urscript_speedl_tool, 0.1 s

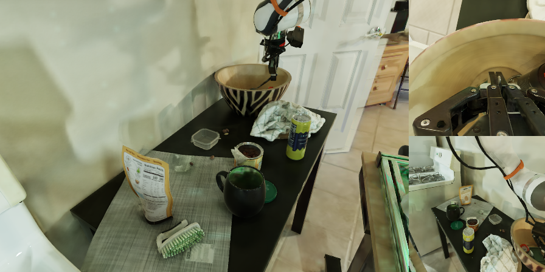R 268 392 1020, 10 99 10, -34 13 -93, 4. Camera 537, -2 55 84, 100 4 0

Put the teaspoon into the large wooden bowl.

speedl(in_tool([-0.002, 0.005, 0.028, 0.00, 0.00, 0.00]), a=5)
rq_move(254)
